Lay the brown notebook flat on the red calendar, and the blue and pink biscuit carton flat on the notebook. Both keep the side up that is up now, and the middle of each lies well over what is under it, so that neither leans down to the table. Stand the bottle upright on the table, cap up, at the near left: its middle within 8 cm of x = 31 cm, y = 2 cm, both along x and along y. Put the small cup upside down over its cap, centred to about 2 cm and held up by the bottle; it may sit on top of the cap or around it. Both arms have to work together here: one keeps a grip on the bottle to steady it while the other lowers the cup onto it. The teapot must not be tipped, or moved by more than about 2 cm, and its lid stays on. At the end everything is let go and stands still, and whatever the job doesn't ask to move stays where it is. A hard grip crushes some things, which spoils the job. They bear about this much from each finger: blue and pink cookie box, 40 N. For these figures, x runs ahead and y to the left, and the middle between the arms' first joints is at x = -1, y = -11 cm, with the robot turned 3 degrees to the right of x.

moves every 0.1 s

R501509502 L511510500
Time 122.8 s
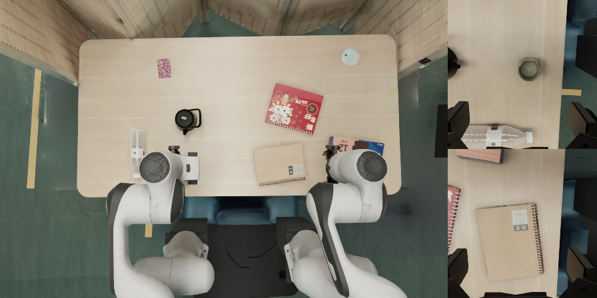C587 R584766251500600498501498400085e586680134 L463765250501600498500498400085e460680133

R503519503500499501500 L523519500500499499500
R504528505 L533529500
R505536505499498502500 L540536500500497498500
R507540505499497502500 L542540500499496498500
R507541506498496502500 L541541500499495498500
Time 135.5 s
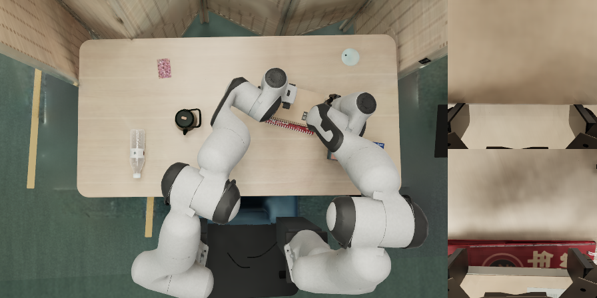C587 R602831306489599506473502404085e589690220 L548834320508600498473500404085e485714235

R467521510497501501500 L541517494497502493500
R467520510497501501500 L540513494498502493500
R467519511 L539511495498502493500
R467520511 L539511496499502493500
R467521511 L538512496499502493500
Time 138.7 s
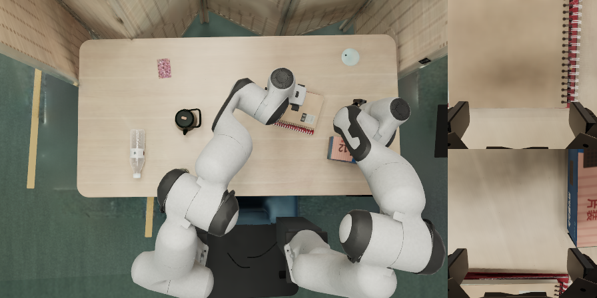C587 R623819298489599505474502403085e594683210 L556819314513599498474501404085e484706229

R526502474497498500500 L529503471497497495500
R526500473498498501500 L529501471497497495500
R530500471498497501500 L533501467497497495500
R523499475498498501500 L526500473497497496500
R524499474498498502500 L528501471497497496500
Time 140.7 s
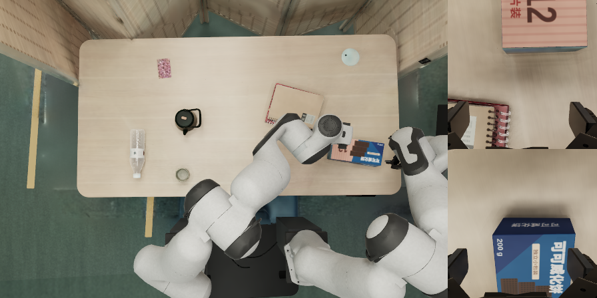C587 R663819268485599504483502401085e607682202 L598819280523597498482502402085e499704219

R512501492 L514505486496498497500
R511501493 L512505489497498497500
R510502494498499502500 L511505491497498497500
R509503494 L510505492497498497500
R510503494 L510506492497498497500
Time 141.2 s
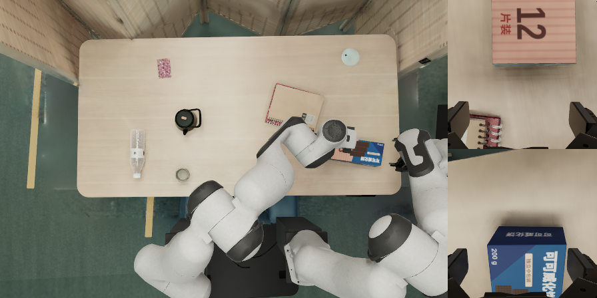C587 R666818266484599504484502401085e608682202 L602818276523597498483502401085e501704218

R510504494 L510506492497498497500
R508504496 L508506493496498498500
R506504498 L506507495496498498500
R504505499 L505507497496498498500
R503505500 L504507498497499498500
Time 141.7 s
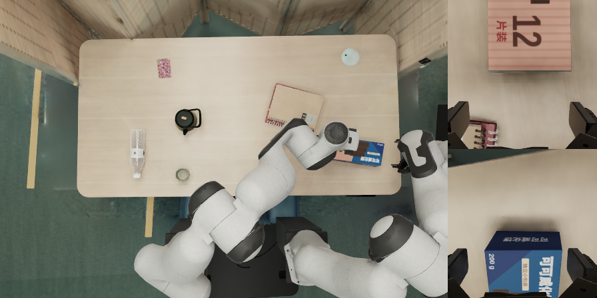C587 R668818265484599505484502401085e608682201 L603818275524597498484502401085e502704218

R502505499 L504507498497499498500
R502505499 L504507498497499498500
R503505500 L503507498497499498500
R504506501 L503506499
R503506501 L503504501
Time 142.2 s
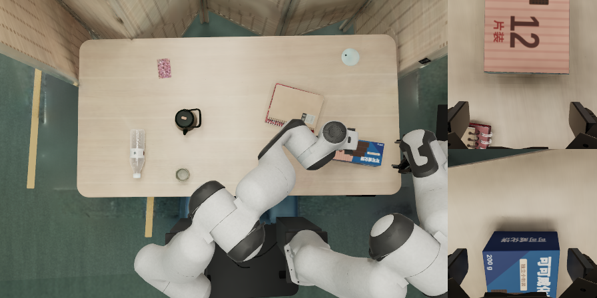C587 R669818264483598503484500401085e609683202 L604820274525597496486500401085e502705218

R501505502 L503501502
R500503502 L502499502
L502498502
R499498500 L501498502
R499497499 L501499501
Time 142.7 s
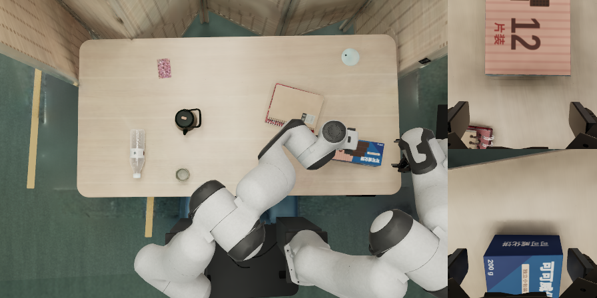C587 R669820265483598502485499401085e609684204 L604820274526597496485500401085e502705219

R499497499
R499498499
R499498499
R498498499
R498498499
R498498499
R498498499
R498498499
R498498499
R498498499
R498498499
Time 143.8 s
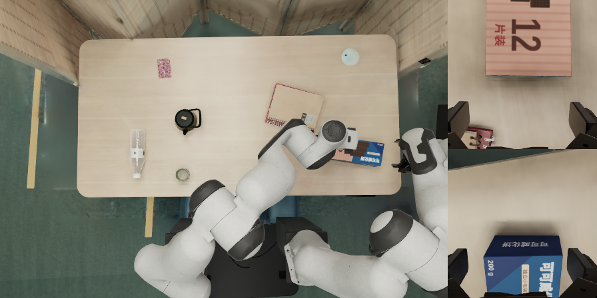C587 R669819265483598502485499401085e609684204 L604820274526596496485500401085e502705219

R498498499
R498499499
R498500499
hold
hold
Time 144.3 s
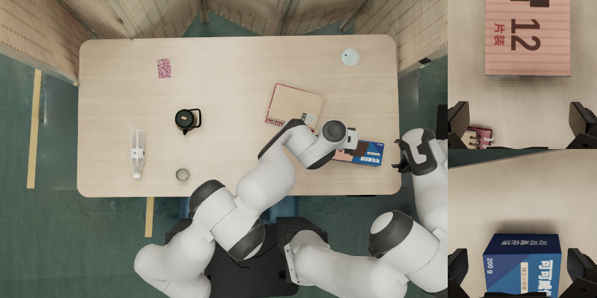C587 R669819265483598502484500401085e609683203 L604820274526597496485500401085e502705219

hold
hold
hold
R501514499500500500460 L501514498500500500460
R501529497500500500460 L502528497500500500460
R502542496500499500461 L504541495500500500460
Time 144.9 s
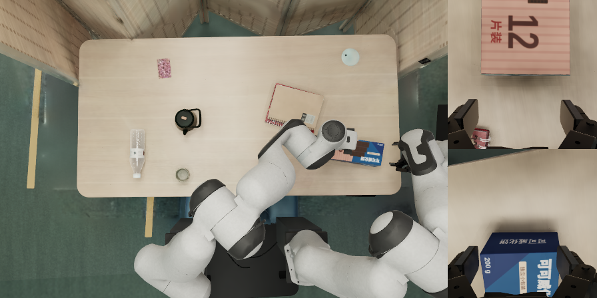C587 R667821264482598503483500401059e609684204 L604823274525597495485498401063e503707220

R504554496500498499478 L506550495501500500475
R505553497500497499493 L510545497502500499489
R504547499499497499500 L512537500503500500500
R502534502 L513522504504500500500
R500523504 L513511506505500500500
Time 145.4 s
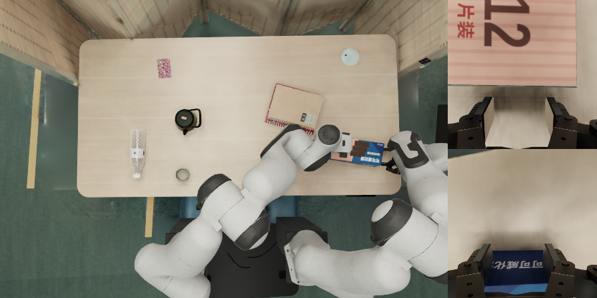C587 R665834262482598502483499401045e613688210 L606837270526596492485496401045e506715223

R500514506 L512503506505500500500
R500510506 L511500506505500500500
R498509505 L510500505504500500500
R496509504501498500500 L509501504504500500500
R494509504 L509501504504499500500
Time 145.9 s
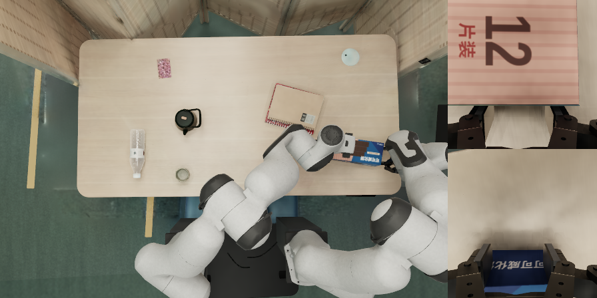C587 R665835263482598502483499401045e613689210 L609837270526596493484497401045e508716222

R492508504500498501500 L511501503504499499500
R490508504 L513500502504499499500
R488508504500498502500 L515500502504499499500
R483507505500498503500 L519498500504499498500
R478507505500498504500 L523497499503499497500
R474503506500497504500 L527492498503499496500
R470500506500497505500 L530487496503499495500
R470485506500497505500 L530473496503499495500
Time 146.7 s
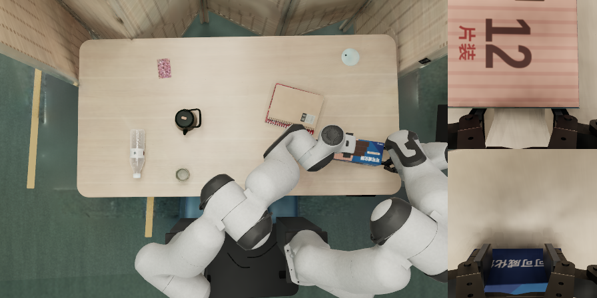C587 R664835263482598503483500401045e612688210 L610837271527596493484497401045e508716222

R469471506500497505500 L530459496503499495500
R469457505499497505500 L530444495503499495500
R467448502498497506500 L528434492502499496500
R466460499498497506500 L527444489502499496500
R465477497497497506500 L526458487501499495500
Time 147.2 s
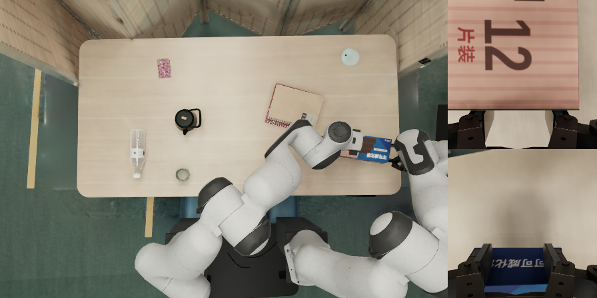C587 R665820266482598506483503402045e609683203 L611824273526596495483499401045e507711220

R465493496496497505500 L526474485501498495500
R466504496495497505500 L526485484500498494500
R466508497495497505500 L526488484500498494500
R467508497495497505500 L527487485500498494500
R468507498495497505500 L528486486501498494500
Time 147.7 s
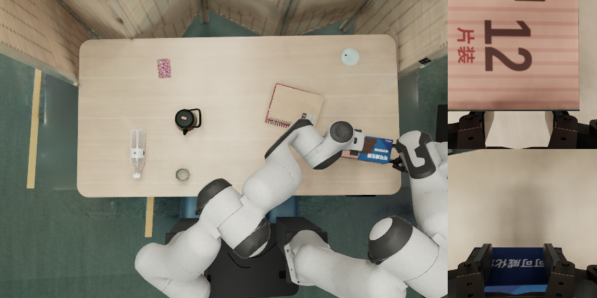C587 R665818265482598506483503402045e607682201 L610822273525597494483499401045e506710219

R468506499495497505500 L528485486501498494500
R468506499495497505500 L528485486501498493500
R457506508496497505500 L517485496501498494500
R445506517496498505500 L506486506501499494500
R434506525496498505500 L495486515501500494500
R439506521496498505500 L500484511501500493500
R437506522496499504500 L498483511501500493500
R437505521497499504500 L498481510501500493500
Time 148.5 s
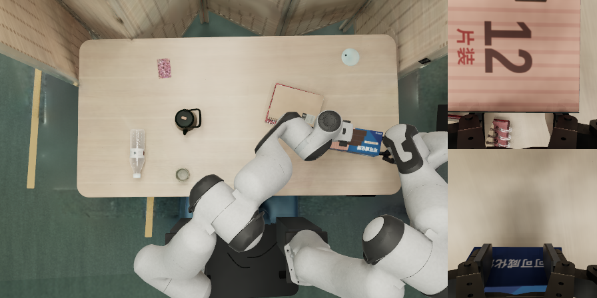C587 R654818273482598505482502402045e605682202 L600824282525597494482499402045e501709223

R434505523497499504500 L495480513501501493500
R442505517497499504500 L503479506501500493500
R440505518497499504500 L502479508501500493500
R439504520497499504500 L500479509501500493500
R435505523498499504500 L496480513501501494500
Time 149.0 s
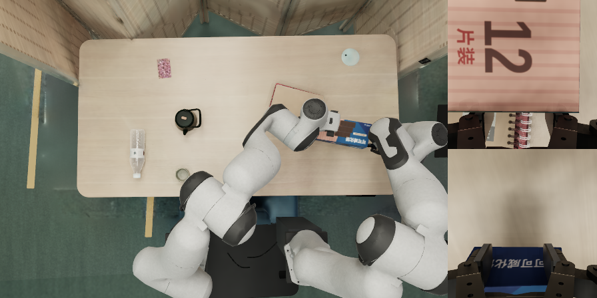C587 R643818281482598505480502402045e602682204 L589824291525597494480499402045e496709226

R442505518498499504500 L503480507501500494500
R440505520498499504500 L502480509501500494500
R439505522498499504500 L501481510500500494500
R435505526498499504500 L497481514500500494500
R443505522498499504500 L504481508500500494500
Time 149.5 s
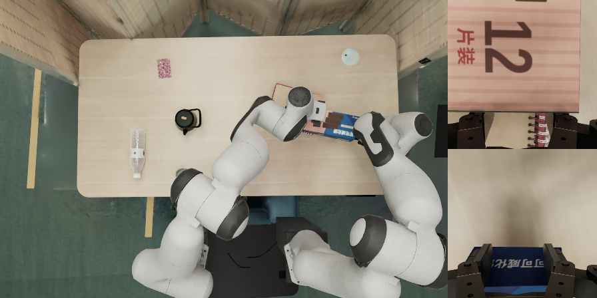C587 R631818288483598506477502403045e598682205 L578824300524597493478498402045e490708229

R442505525498499504500 L504481511501500494500
R442506527498499504500 L503482513501500494500
R438506532498499504500 L500482517501500494500
R446508527498498504500 L507482512500500494500
R444510529498498504500 L505483515500500494500
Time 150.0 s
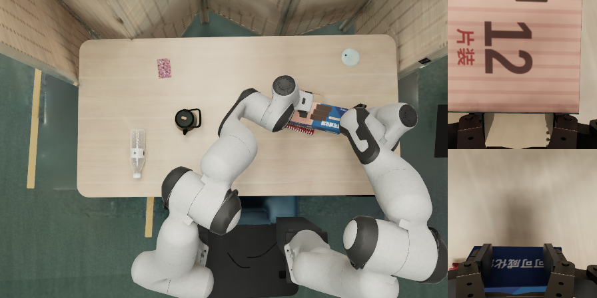C587 R620816295482598507476502403045e595682207 L566823308524597492476498403045e485708231

R443512531497499503500 L504485516500500494500
R440513535497499503500 L501486520500500494500
R447514530497499503500 L509487515500500494500
R446516532498499503500 L508491517500500494500
R447517532498499502500 L509495518500500494500
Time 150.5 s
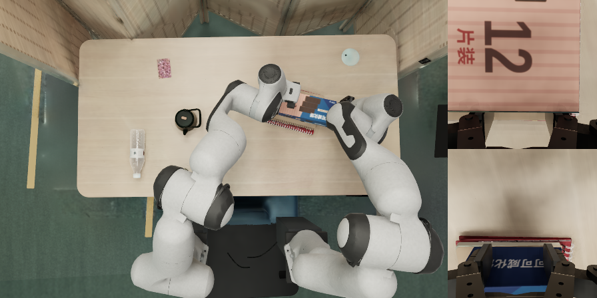C587 R608816303482598507474502403045e593683210 L555822316524597492474498403045e481709233

R450517531498499502500 L512496516500500494500
R455522527498498502500 L517503511500500494500
R460528523498498502500 L523509506500499494500
R467530517498498502500 L529511501500499495500
R471531515498498502500 L532512498500499495500
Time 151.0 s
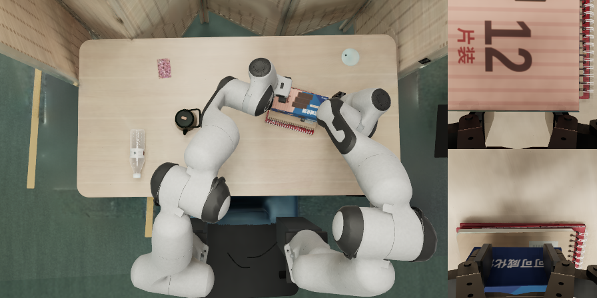C587 R603821307482598506473501404045e591686215 L550826321525596491474497404045e478712236

R473528514499498502500 L533509498501499495500
R473525514499498503500 L533507499502499495500
R473522515499498503500 L532505499502499495500
R473520515500498503500 L532504499502499495500
R473517515500497503500 L532503499502499496500
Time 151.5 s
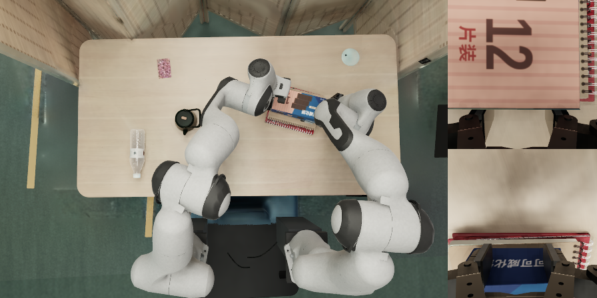C587 R603826307483598505473500404045e591688218 L550829321525596490473497404045e479715237

R472517515500497503500 L531506499502499496500
R473518515500497503500 L531509498502499496500
R472517515500497504500 L530509498502499496500
R472515515500497504500 L530508498502499496500
R472513515500497504500 L530507498502499496500
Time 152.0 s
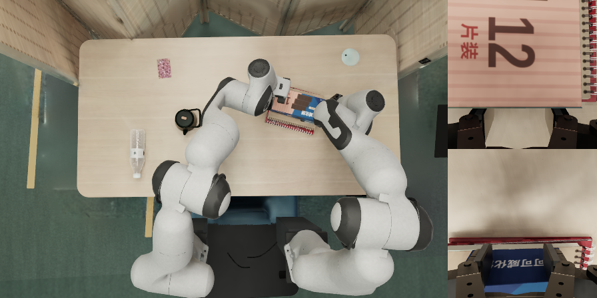C587 R603828306483598504472500404045e592689219 L550830321526596490473497404045e479715237

R472512516500497504500 L530506498502499496500
R473511516501497504500 L530505498502498496500
R473511516501497504500 L530505498502498496500
R473511516501497504500 L530505498502498496500
R473511515500497503500 L530505498502498496500
R473511515500496503500 L530505498502498496500
R483508513500497503500 L519502501502498497500
R494505510500497502500 L508499505503498498500
R504501508500497501500 L497495508503498499500
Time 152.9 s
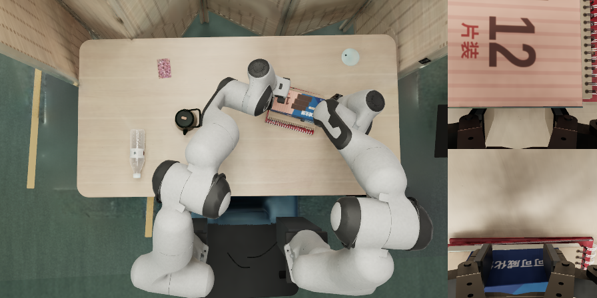C587 R603828307483598505472500404045e592689219 L550831321526596490473497404045e478715237

R514497505500497500500 L487492511503498500500
R518484504500497500500 L482477511503499501500
R521470502500497500500 L479463510503499501500
R517457498499498500500 L477450504502498502500
R512449494498499500500 L476441497501497502500
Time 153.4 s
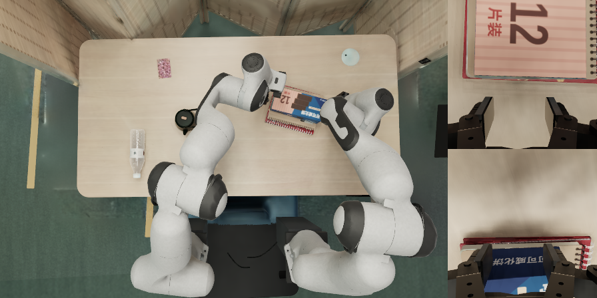C587 R607821307482598505471500404045e592687216 L545822326527596493475500403045e476712236

R501455486496505502540 L470447488500493502540
R492464478494510503540 L463457479499489503540
R492480479494509502539 L466474477499490503540
R487490473493512502525 L461484472499487503528
R483494471492515503513 L458488470499484503517
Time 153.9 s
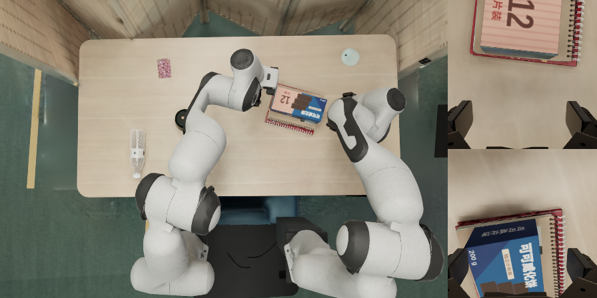C587 R604808302477597503460493409084e591681205 L535808324527596494483499401082e471700229

R483496473493514503500 L461491473500484503505
R480493472493515504500 L457489473500482504500
R477490471493517505500 L454486472500481504500
R480490474494515505500 L460487475501483503500
R478489473493516505500 L457486474501482503500
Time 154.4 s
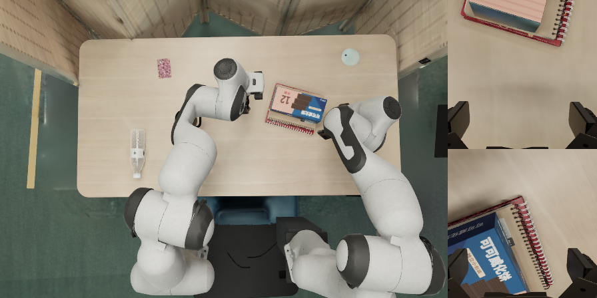C587 R596806292472596499443483420084e590678199 L523805317526596496500496400085e468692220

R477489471493518506500 L455485472501481503500
R480490475494515505500 L459487475501483503500
R478489473494516505500 L456487473501482504500
R476488472493518506500 L455487473501481504500
R479490476494516505500 L461489475502482503500
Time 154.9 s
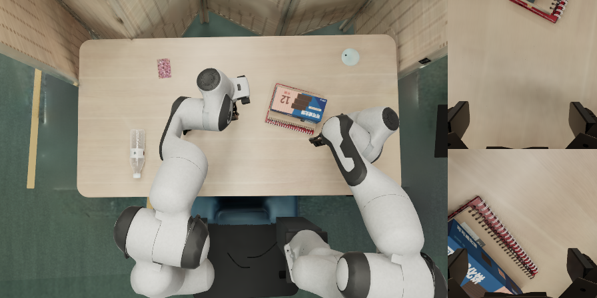C587 R588803283465594498429472436084e589675190 L510802311525597500518495402085e465685211

R477489474494516505500 L458490474502482503500
R475488472494518506500 L455491472502480503500
R478489476494515505500 L460492475501483502500
R477488474494516505500 L457493474501482502500
R475486472494518506500 L455494473501480503500
